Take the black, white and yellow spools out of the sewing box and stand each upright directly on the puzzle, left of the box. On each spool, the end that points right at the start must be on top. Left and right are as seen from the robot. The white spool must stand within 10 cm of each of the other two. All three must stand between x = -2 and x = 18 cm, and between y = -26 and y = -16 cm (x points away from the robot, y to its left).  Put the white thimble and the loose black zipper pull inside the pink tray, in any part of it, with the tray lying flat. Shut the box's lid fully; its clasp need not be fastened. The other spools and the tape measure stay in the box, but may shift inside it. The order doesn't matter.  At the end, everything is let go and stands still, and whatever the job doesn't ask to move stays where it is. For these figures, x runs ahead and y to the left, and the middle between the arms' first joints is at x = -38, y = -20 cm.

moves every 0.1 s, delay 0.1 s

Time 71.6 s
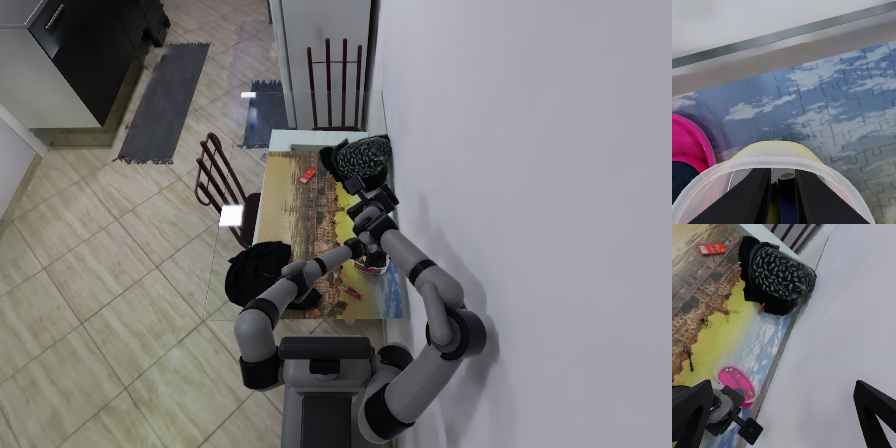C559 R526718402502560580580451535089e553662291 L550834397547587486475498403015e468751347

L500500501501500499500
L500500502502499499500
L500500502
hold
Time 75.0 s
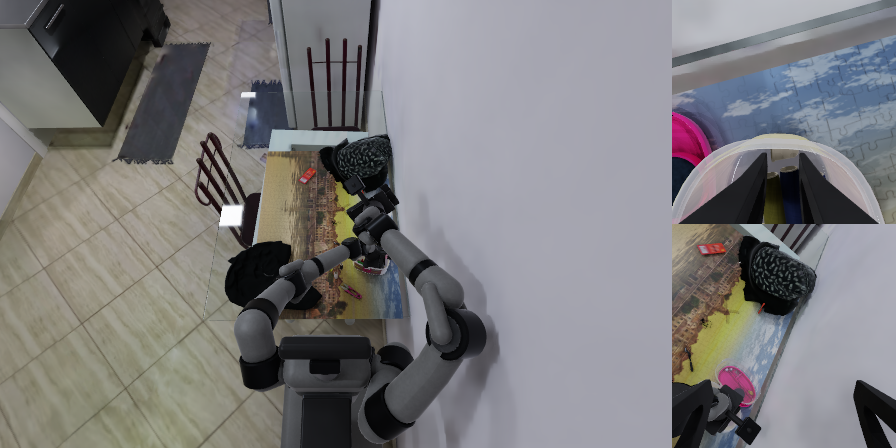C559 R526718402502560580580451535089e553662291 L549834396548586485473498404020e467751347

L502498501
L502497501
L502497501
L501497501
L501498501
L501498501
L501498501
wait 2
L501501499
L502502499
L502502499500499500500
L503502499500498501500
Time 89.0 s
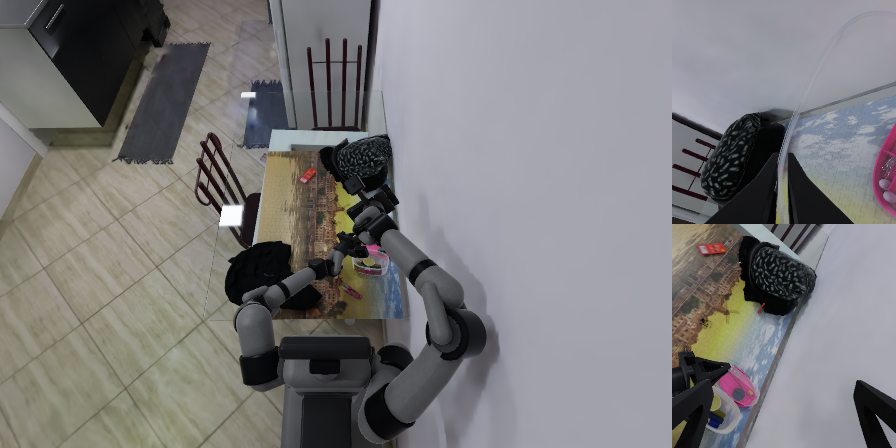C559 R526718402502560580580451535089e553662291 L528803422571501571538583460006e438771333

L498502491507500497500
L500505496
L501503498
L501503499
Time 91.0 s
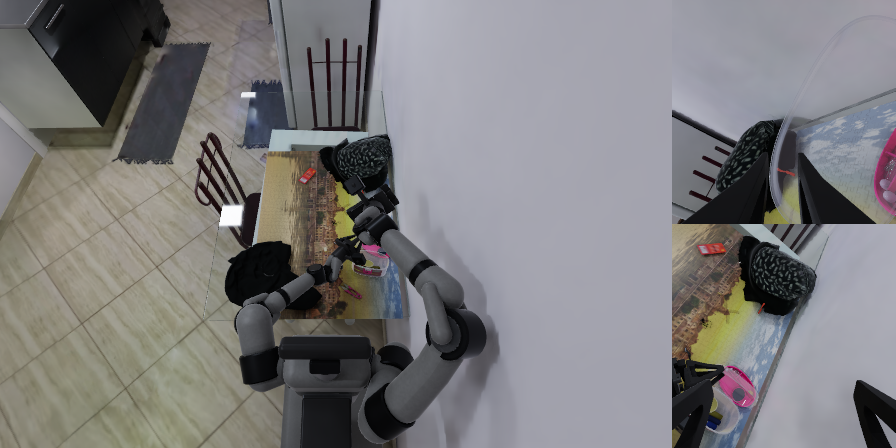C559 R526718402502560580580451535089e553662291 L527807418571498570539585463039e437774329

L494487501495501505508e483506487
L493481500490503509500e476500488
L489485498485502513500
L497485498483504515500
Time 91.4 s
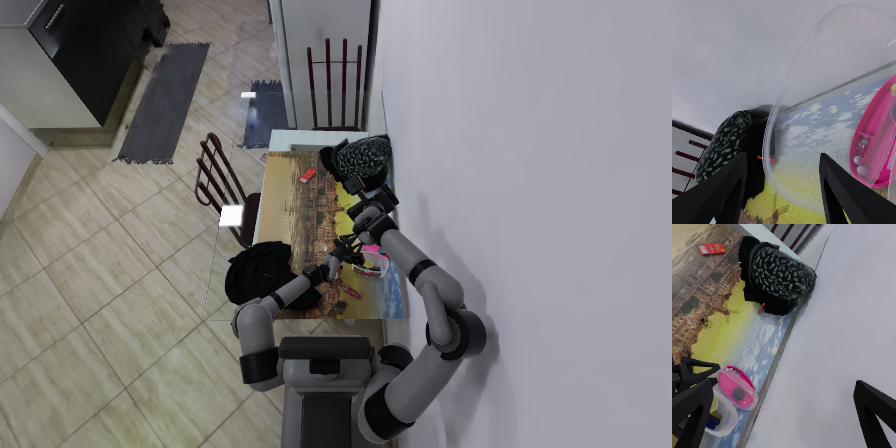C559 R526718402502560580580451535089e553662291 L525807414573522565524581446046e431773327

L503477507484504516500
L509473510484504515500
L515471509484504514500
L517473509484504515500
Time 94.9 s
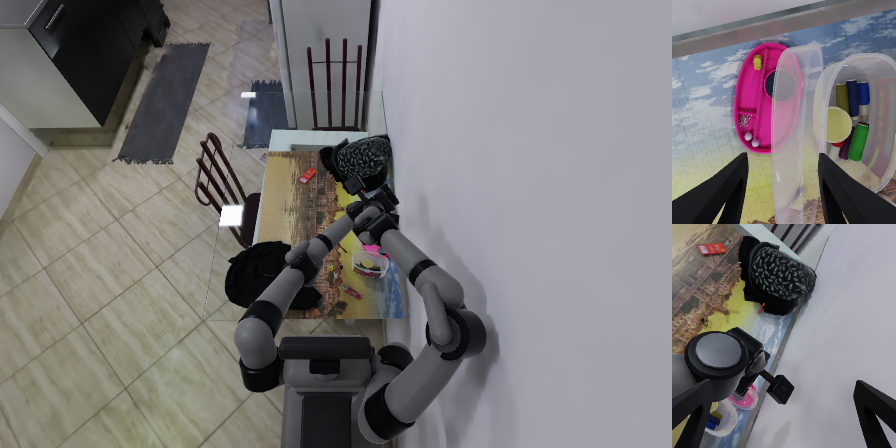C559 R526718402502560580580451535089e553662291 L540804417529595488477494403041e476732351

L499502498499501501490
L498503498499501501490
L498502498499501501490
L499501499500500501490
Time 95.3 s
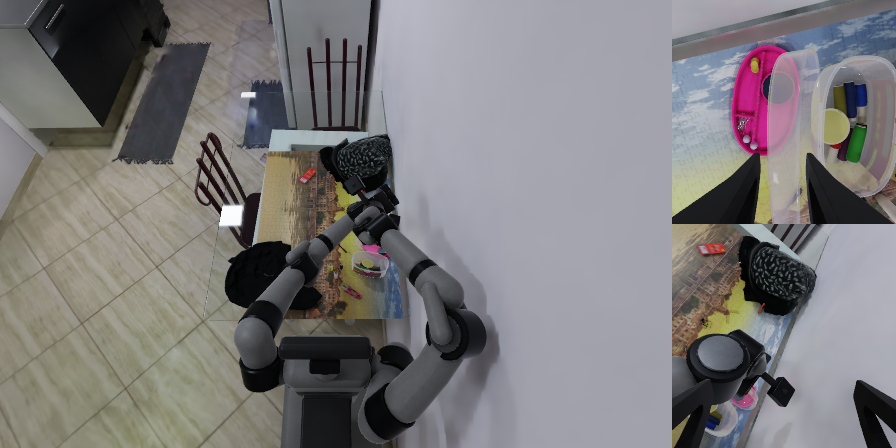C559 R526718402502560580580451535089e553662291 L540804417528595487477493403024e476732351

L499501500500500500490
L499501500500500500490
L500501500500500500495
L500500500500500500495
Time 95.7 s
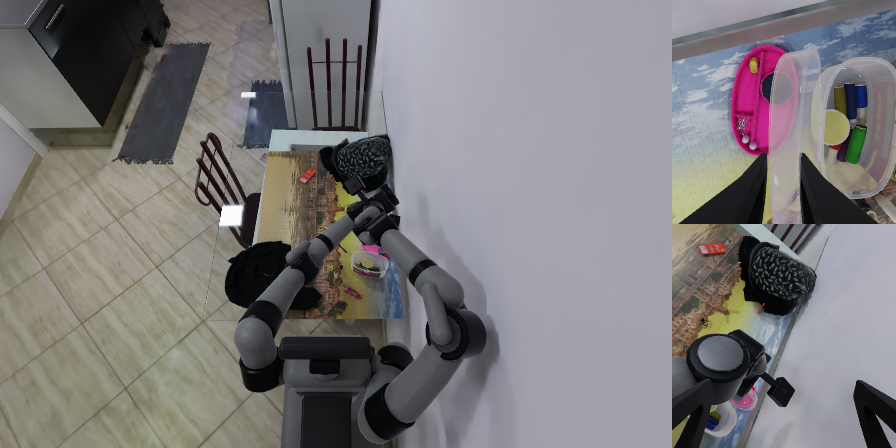C559 R526718402502560580580451535089e553662291 L540804417528595487477493403020e474733351

L498499497506500499495
L497498494512500497505
L492497493517499496500
L485498496519497496500
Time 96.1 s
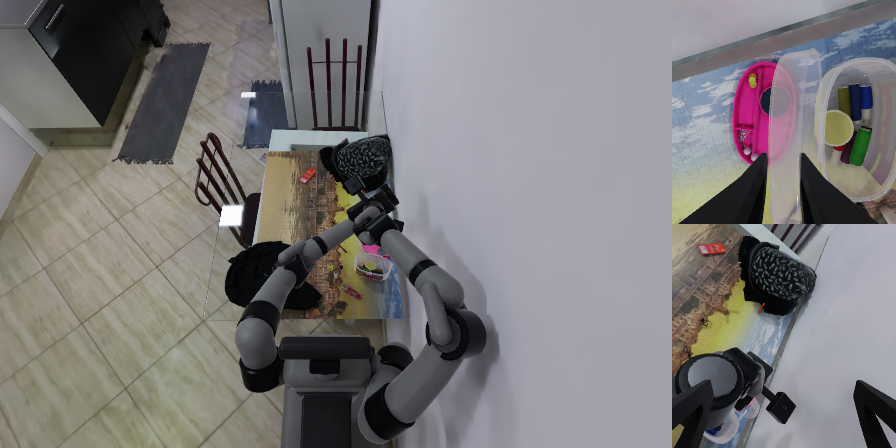C559 R526718402502560580580451535089e553662291 L542802413532595501475509404020e464736351

L486501492520498496500
L489502490519499496500
L489503490519499496500
L490503491520499495500
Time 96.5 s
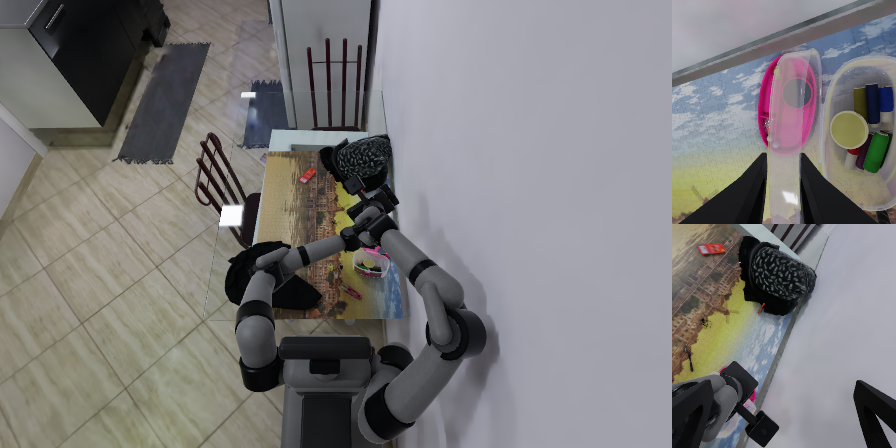C559 R526718402502560580580451535089e553662291 L539801409539588527477538410020e448742349

L491504491521499495500
L490505491520499496500
L491506491519499496500
L491507492520499495500
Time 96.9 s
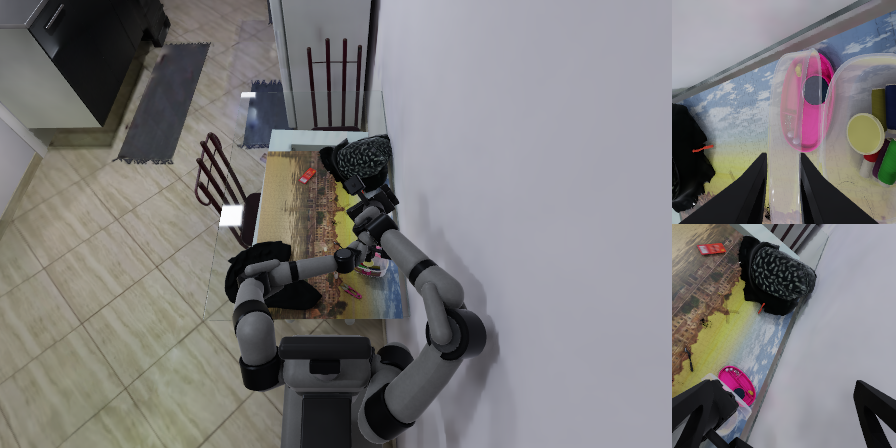C559 R526718402502560580580451535089e553662291 L537802405545573552481564426020e440749345

L492507492518499496500
L493507492514499497500
L495505496507499499535
L496504499502499500535
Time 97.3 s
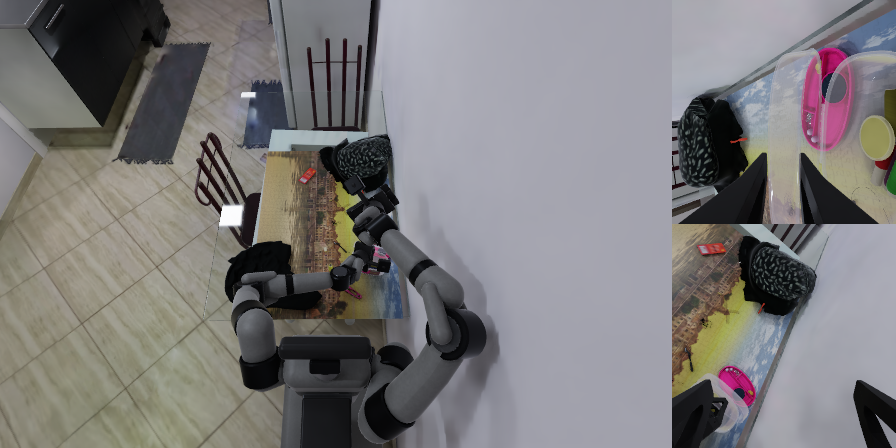C559 R526718402502560580580451535089e553662291 L535804402548559565485579440031e436754341

L497501502501499500523
L498500502501500500505
L498500502
L498500501
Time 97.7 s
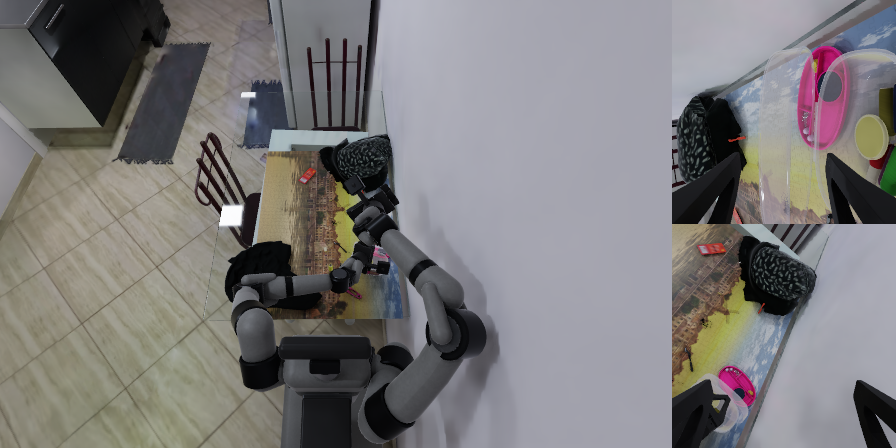C559 R526718402502560580580451535089e553662291 L535804402548559565485579440054e436755341

hold
L500510498500497503500
L502520495500494505500
L502521484494496505500
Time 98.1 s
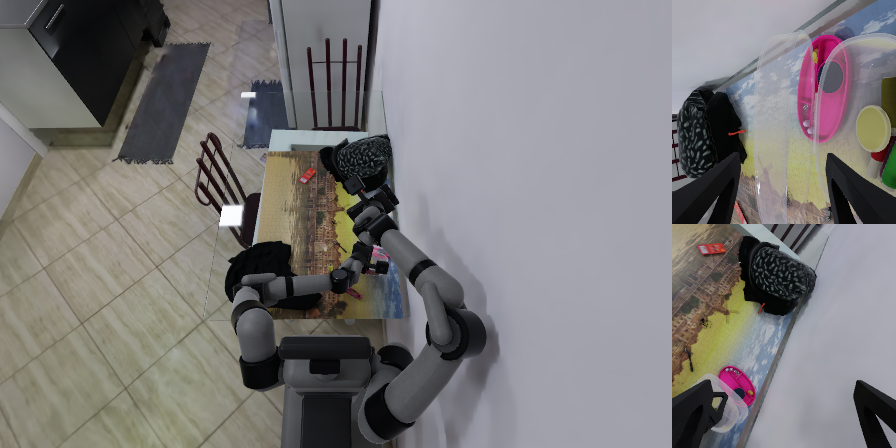C559 R526718402502560580580451535089e553662291 L533808403541560568484579440054e437755341

L503515475489499502500
L499511478486500503500
L497511481486500503500
L497512484486500504500
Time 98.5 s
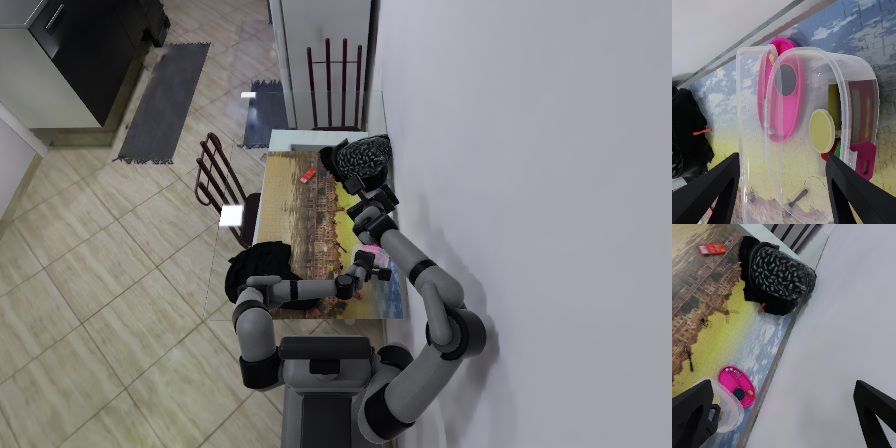C559 R526718402502560580580451535089e553662291 L534813394539572558482567428054e439757341

L496513486486500504500
L498510491489500503500
L499508494491500502500
L498507496493500501500
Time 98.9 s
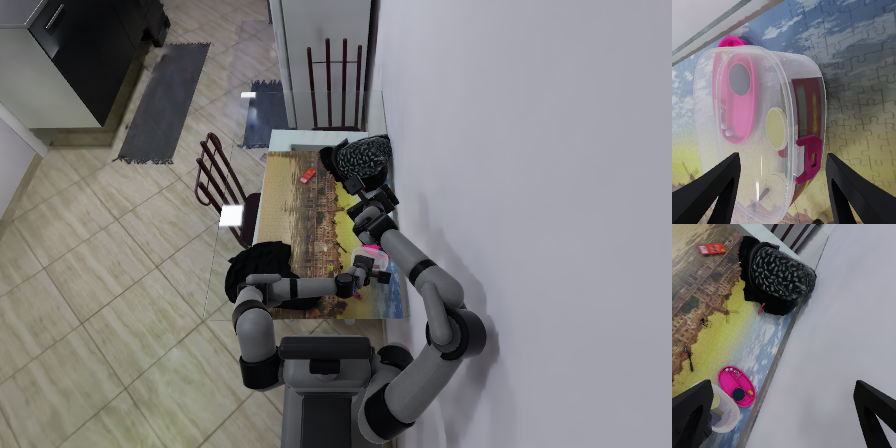C559 R526718402502560580580451535089e553662291 L532818390535582546479555419054e439755341

L499507496494500501500
L500506497496500501500
L499505497497500501500
L499504497
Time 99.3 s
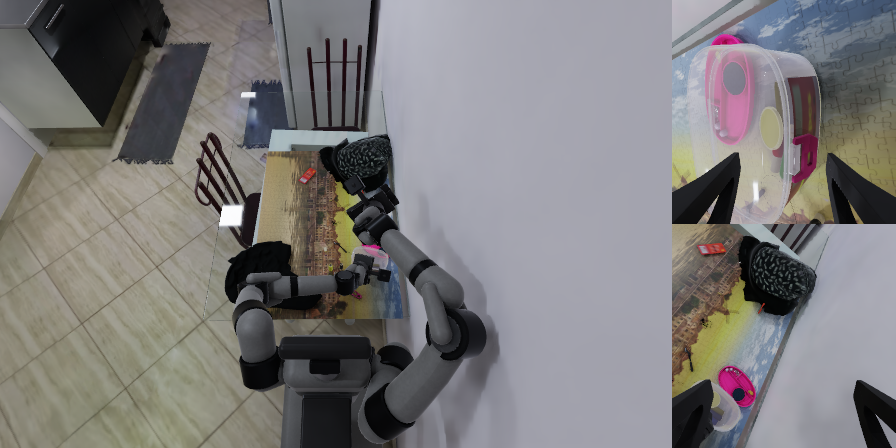C559 R526718402502560580580451535089e553662291 L532818390535583544480552417054e439755342

L500503497
L500503497
L500503497
L499503498
L499503498
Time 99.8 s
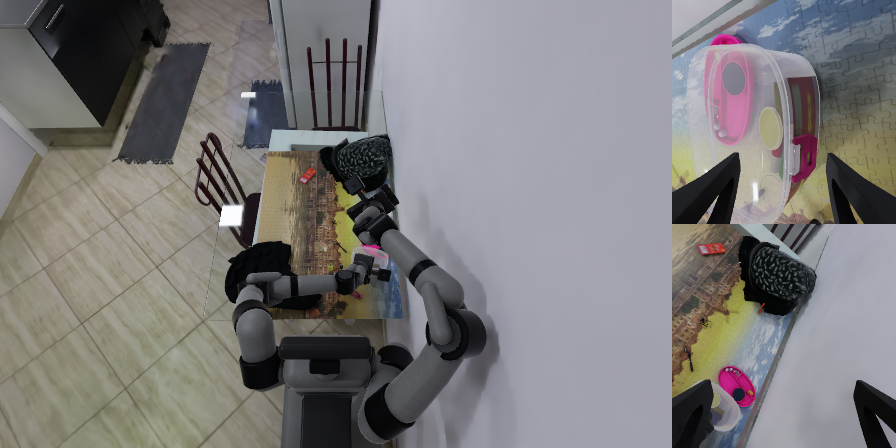C559 R526718402502560580580451535089e553662291 L532818390535583543480552417055e439754342

L500503498
L500503498
L499503498
L500502498
L500502498
L500502498
L500502498
L500502498
L500502498
L500502498
L498489499499500500495
L496476501498499500495
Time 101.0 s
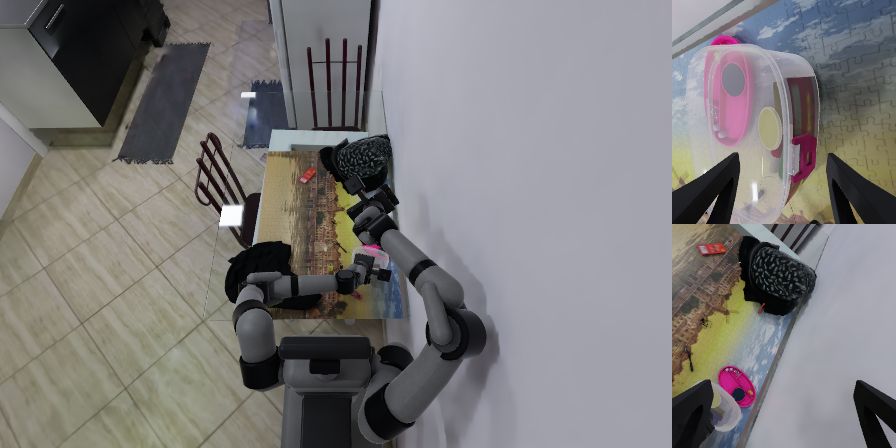C559 R526718402502560580580451535089e553662291 L532818389535584541479550416053e438753342

L481475519493496498492
L468478540490493497492
L456483552489490497492
L457490545488491497492
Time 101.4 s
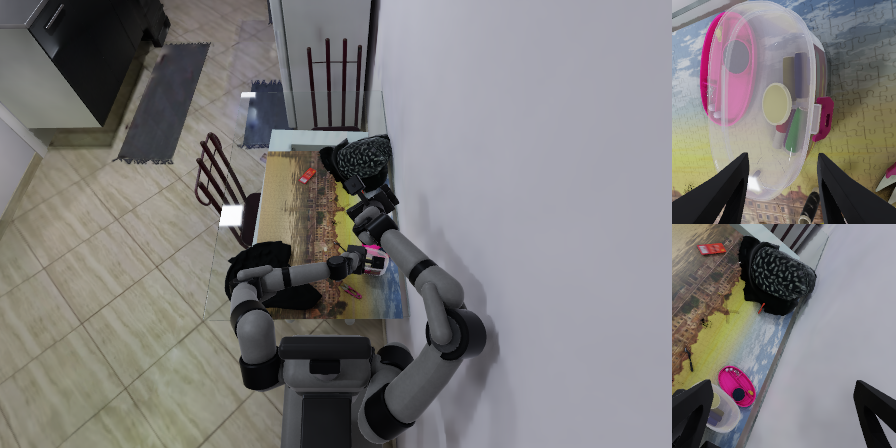C559 R526718402502560580580451535089e553662291 L522812398535590528487534407040e434749343

L461498544487492497492
L463505545486492497493
L474518541488492497500
L487530534490493497500
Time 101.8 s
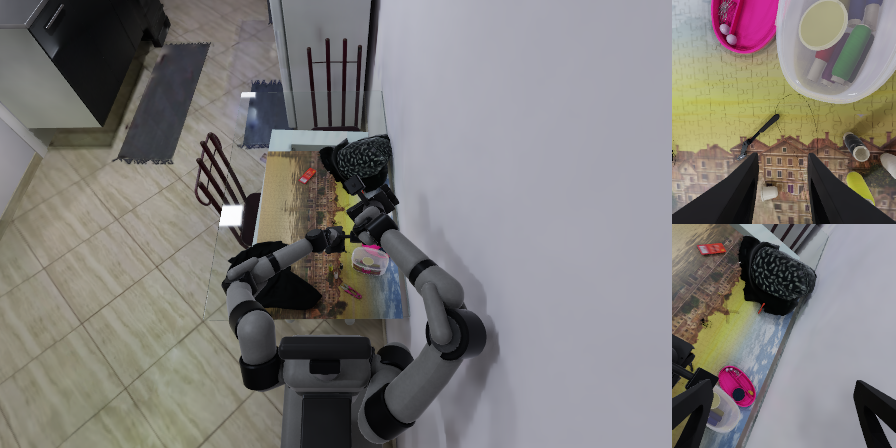C559 R526718402502560580580451535089e553662291 L504817415536593511502511401030e433747344

L504528518496498497500
L510524505
L511511504503501500500
L508503507504500500500
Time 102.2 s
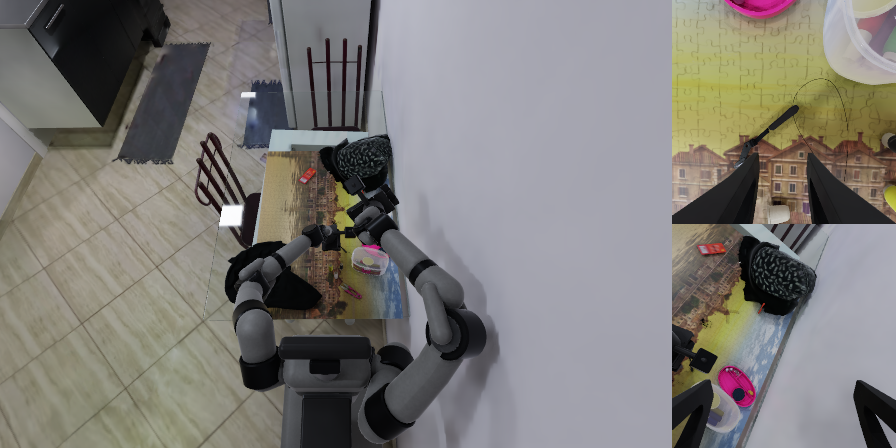C559 R526718402502560580580451535089e553662291 L505830416538592503503502400030e439751346

L503496509504500500500
L502494509504500500500
L501493509504499501500
L501493509504499501500
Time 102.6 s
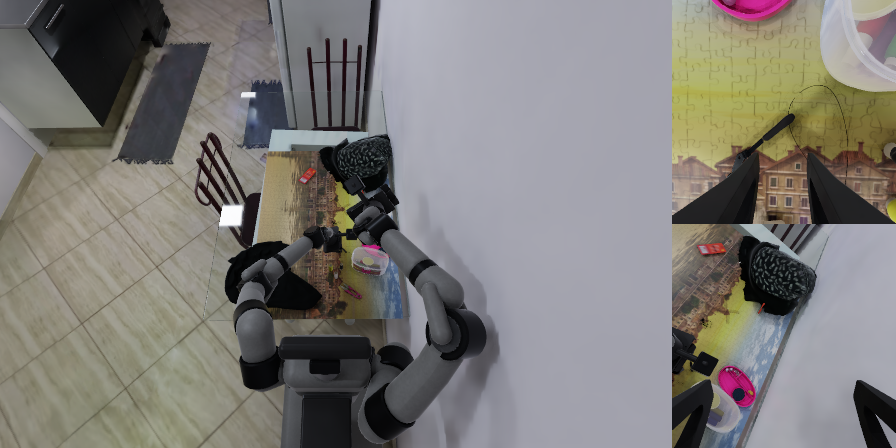C559 R526718402502560580580451535089e553662291 L506831416538592504503503400030e441752345

L502492509504500500500
L502492509504500500500
L501494507503500500500
L501497504
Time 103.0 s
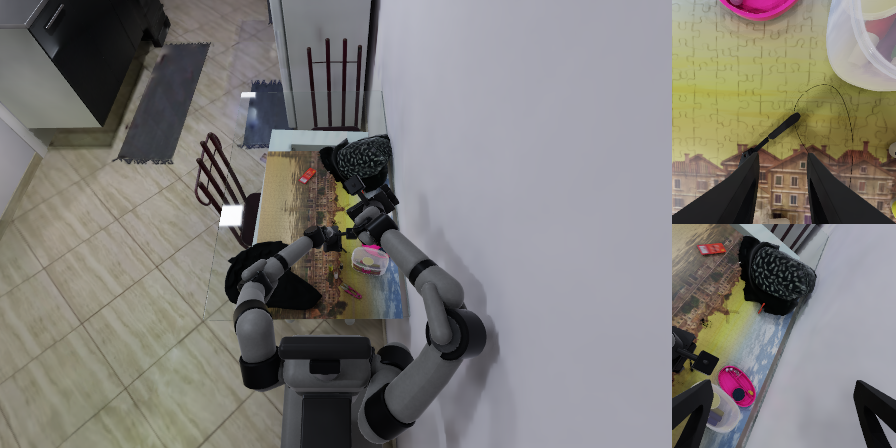C559 R526718402502560580580451535089e553662291 L505830418538592506503505400030e441752346

L501497503
L501498502
L501498501
hold
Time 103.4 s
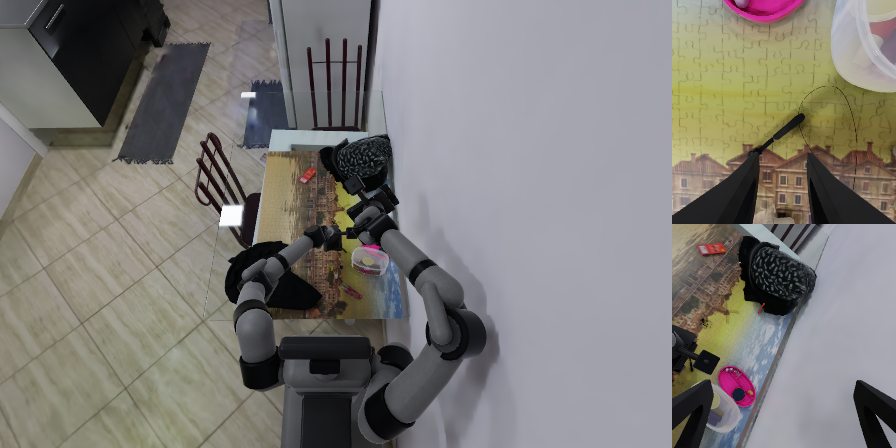C559 R526718402502560580580451535089e553662291 L506830418538592506503506400030e441752346

hold
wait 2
L501504500501506503495
L503507501501512505495
L506509500500518507494
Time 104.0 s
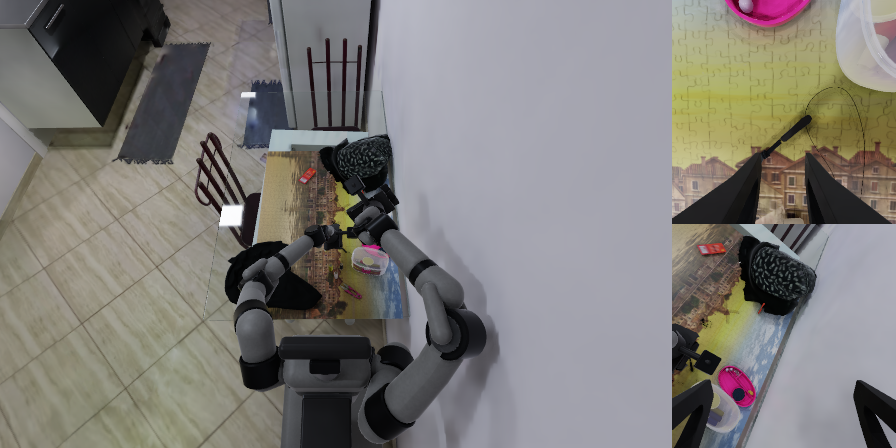C559 R526718402502560580580451535089e553662291 L506830420536593506495509400025e444751347

L509512497500522508500
L509513497499517506500
L508514498499510504500
L505513498499504501500
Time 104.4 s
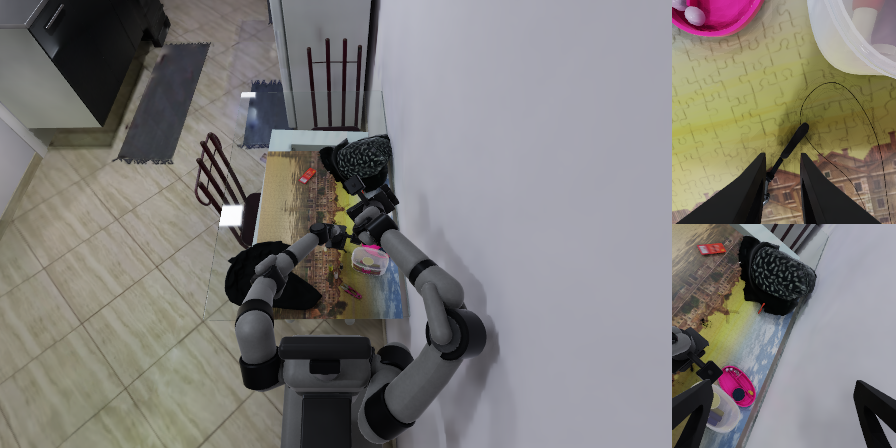C559 R526718402502560580580451535089e553662291 L508835421527596500471508405022e452749349

L504511496
L502508496
L500505497
L500505496498500501495
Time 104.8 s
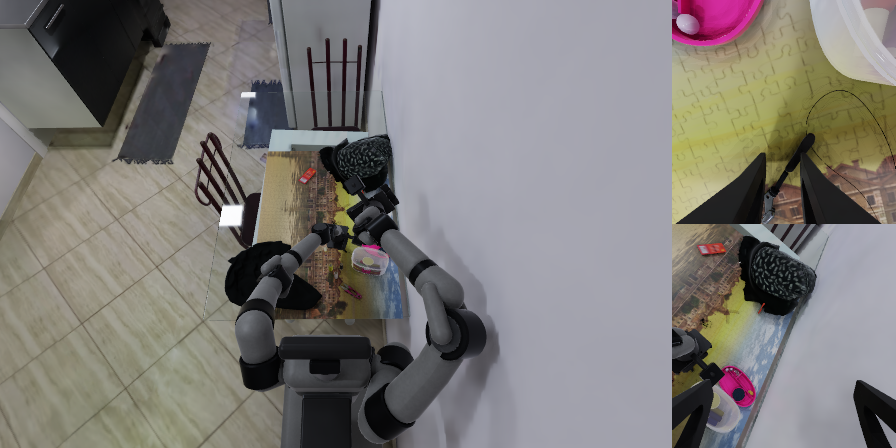C559 R526718402502560580580451535089e553662291 L510836421528596500470508405022e456749349

L499505496498500501495
L499504496499500500494
L498504496499500500494
L499503497499500500495
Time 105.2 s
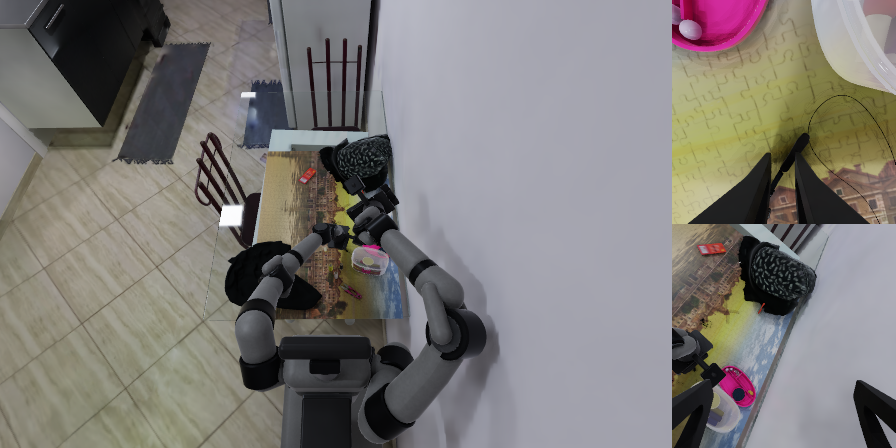C559 R526718402502560580580451535089e553662291 L511836420528596499470508405012e456749349

L498502498499500500495
L498501499499500500495
L498502499499500500495
L498503498
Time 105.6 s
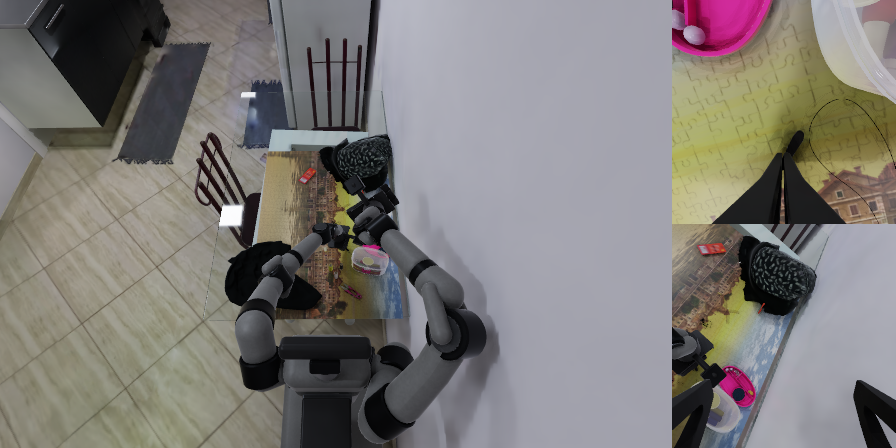C559 R526718402502560580580451535089e553662291 L511836421529596499470508405000e456749349

L498503498
L499503498
L499502498
L499502498
L499502498
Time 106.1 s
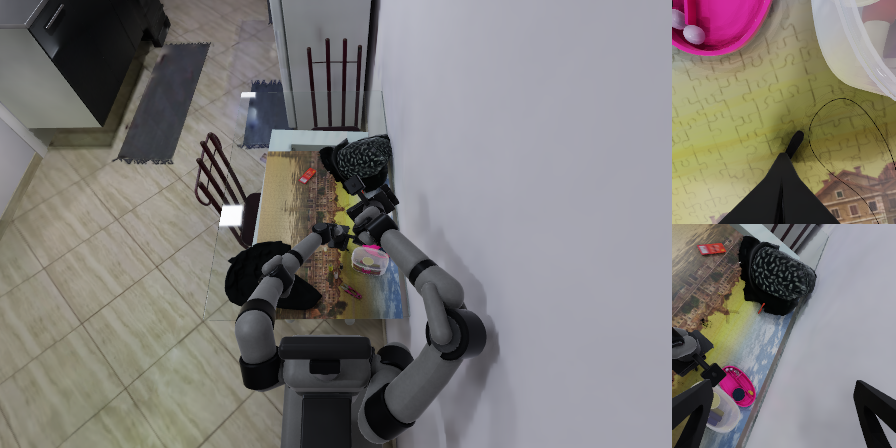C559 R526718402502560580580451535089e553662291 L511836421529596499470508405000e456749349

L499502498
L499502498
L499502498
L499502498
L499502498
L499502498
L499502498
L499502498
L499502498
L499502498
L499502498
L499498498
L499493498
L499492500500500502524
L498491504501499503524
L501491504501500502517
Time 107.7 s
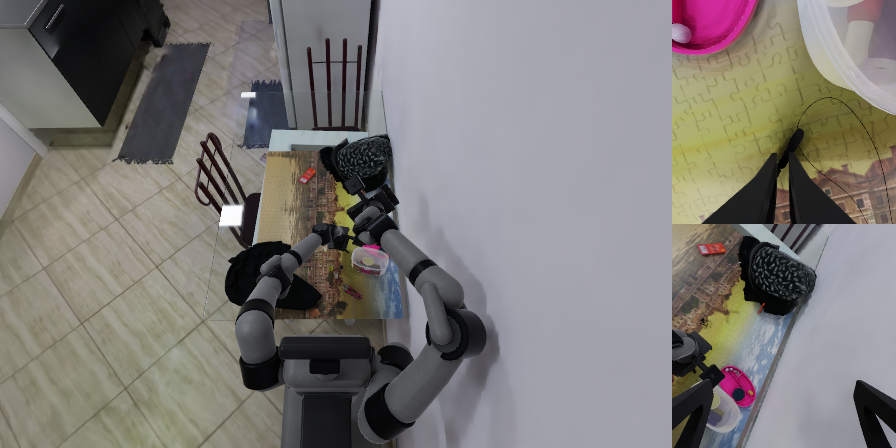C559 R526718402502560580580451535089e553662291 L510837418526597497470505405022e455749349

L504491505502500502500
L505491505502500502500
L505491504502500502500
L506491504
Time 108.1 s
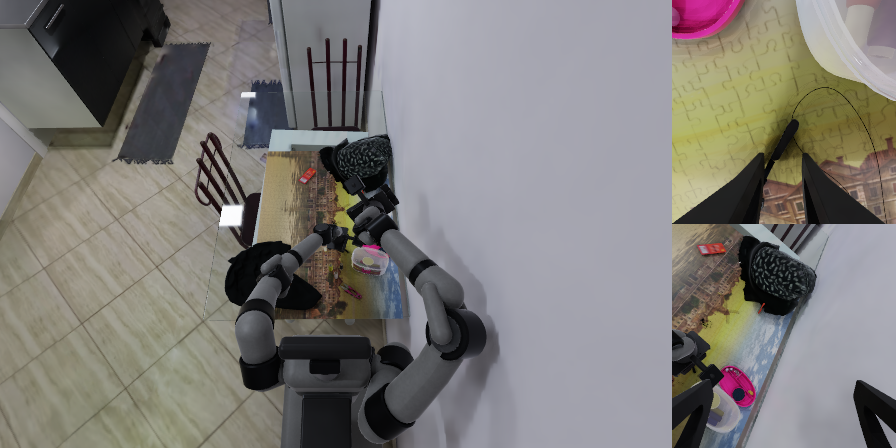C559 R526718402502560580580451535089e553662291 L508836418522597497472504404024e455748349

L506491505
L506492505
L505492505
L505492505
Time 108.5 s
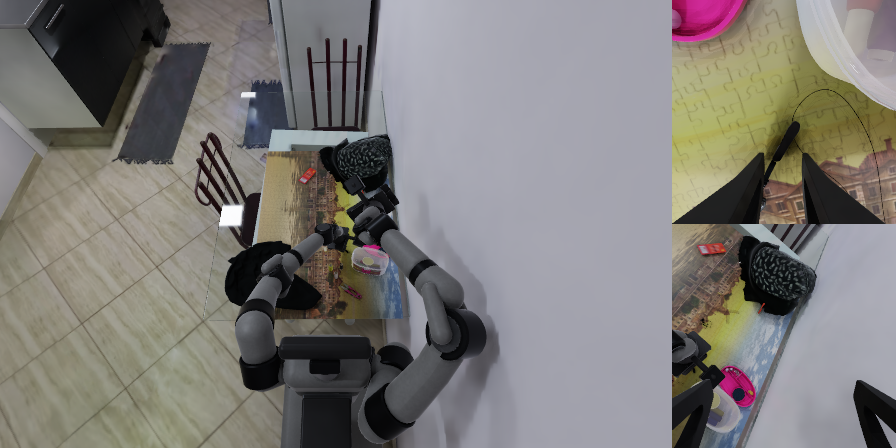C559 R526718402502560580580451535089e553662291 L509836419522597498471504404024e455748349

L503495503
L502497501
L502498501
L500499502
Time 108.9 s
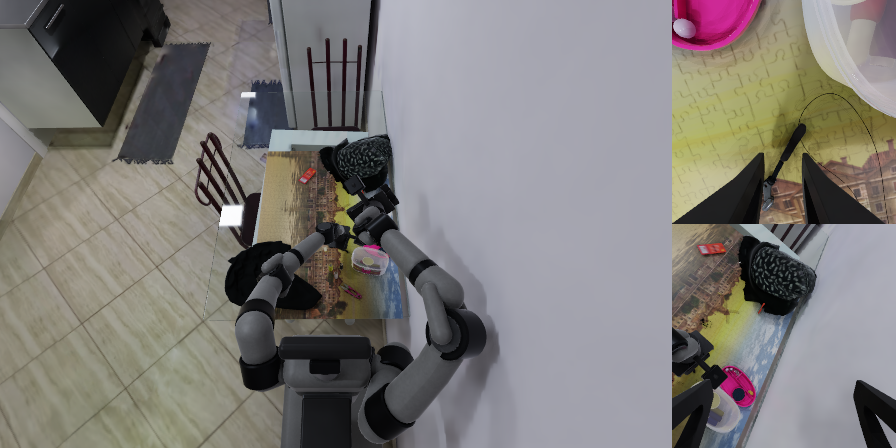C559 R526718402502560580580451535089e553662291 L510834419522597499471505405024e456747349

hold
hold
hold
L499502499500502500500
L499504497500504500500
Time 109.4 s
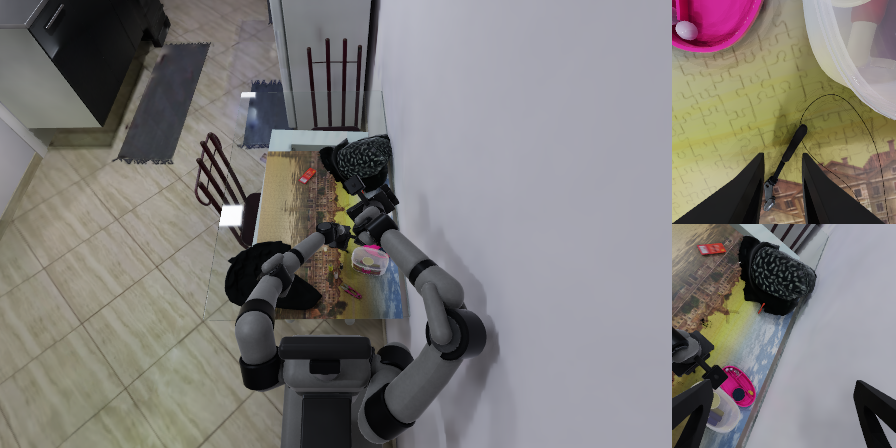C559 R526718402502560580580451535089e553662291 L510834419522597499470505405024e456747349

L499506497500505500500
L497507497499505500500
L498507497
L500506497
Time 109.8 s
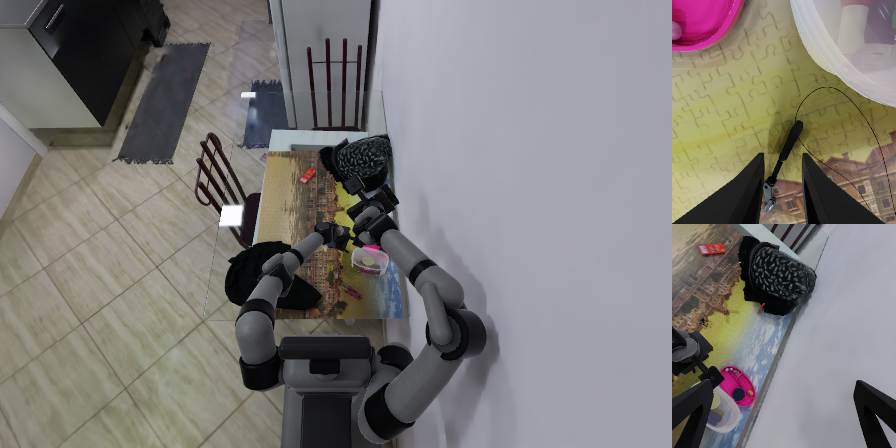C559 R526718402502560580580451535089e553662291 L509836419521598497464505407024e456747350

L502507497
L501507499
L500506498
L500505497
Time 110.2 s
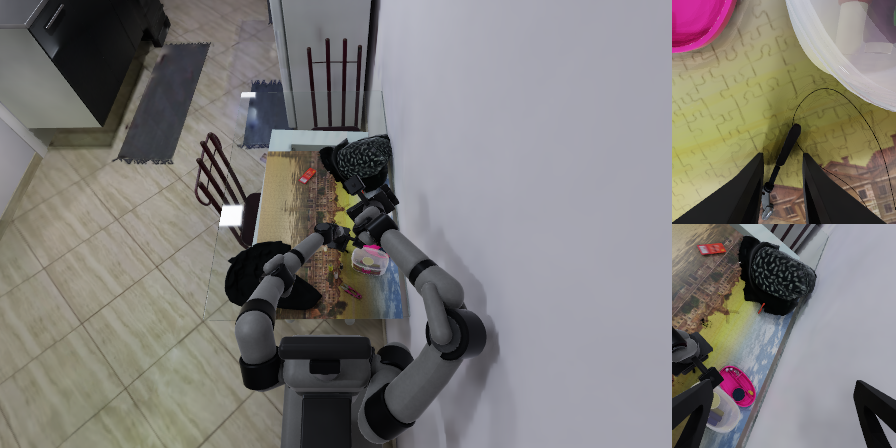C559 R526718402502560580580451535089e553662291 L509837419521598497464505407025e457748350

L500505497
L501504498
L501504498
L500505497
L500505497
L500504498
L501504498
L501504498
L500504498
L500505498
L500505497
L501504497
L503502497500499501500
L504501497
L505501497499500501500
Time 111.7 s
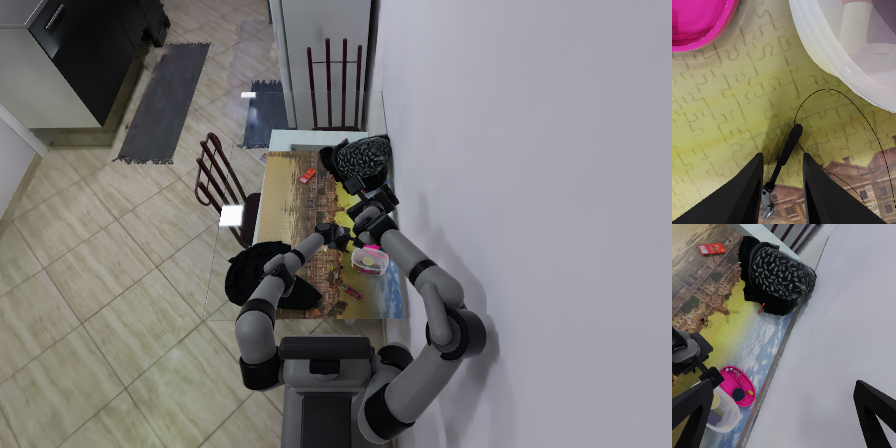C559 R526718402502560580580451535089e553662291 L509837419520598498464505407025e458748350

L505500497
L505500498
L502501499
hold
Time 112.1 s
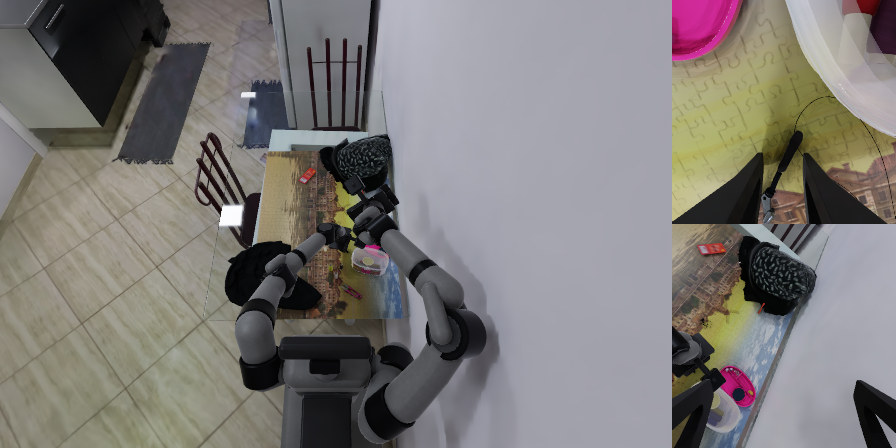C559 R526718402502560580580451535089e553662291 L510837419520598497464505407025e459748350

L501501498
L501501498
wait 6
L501501499
L501502499
L501502499500500500495
L502502498500501500495
L502501499500500500494
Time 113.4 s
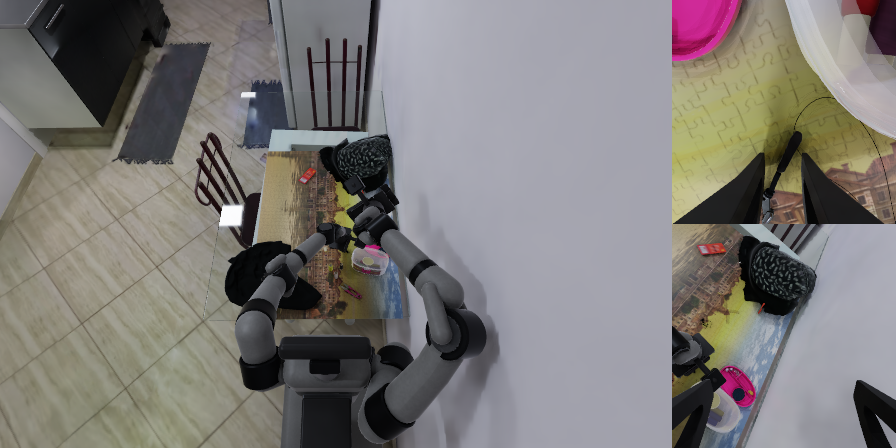C559 R526718402502560580580451535089e553662291 L510837419520598496464504407021e459748350

L501501500500500500494
L501501500500500500494
L500500500501500500494
L499500500501500500495
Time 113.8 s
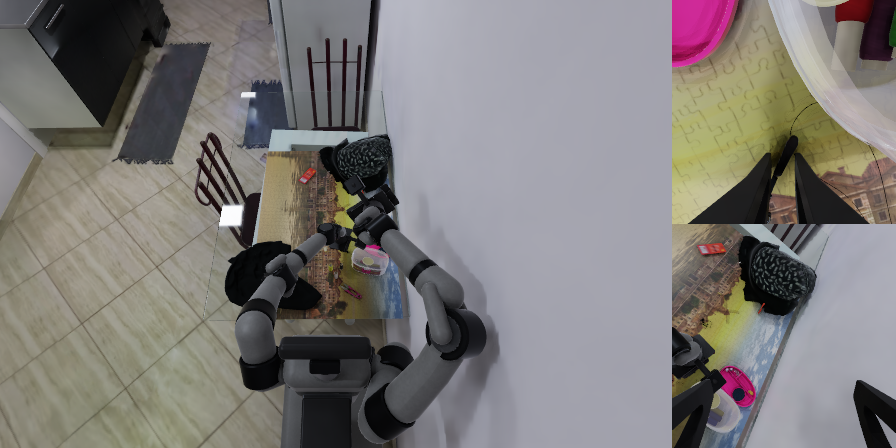C559 R526718402502560580580451535089e553662291 L511837418520598496464503407012e459748349

L499499501501500500495
L495497504501499500495e505499501
L494498504501499501495
L494498504e505500500
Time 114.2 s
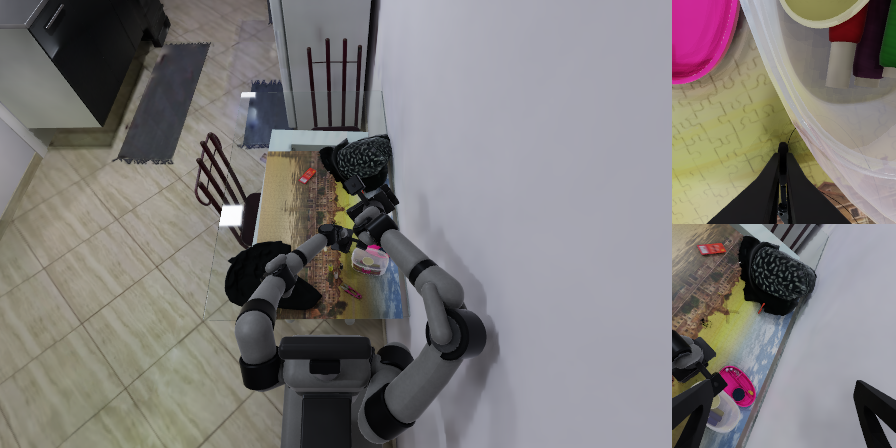C559 R526718402502560580580451535089e553662291 L512837417521598495463504407005e458748349

L494498505e505502500
L496497505e505502500
L496497505501500501507e505502500
L496498504e505502500
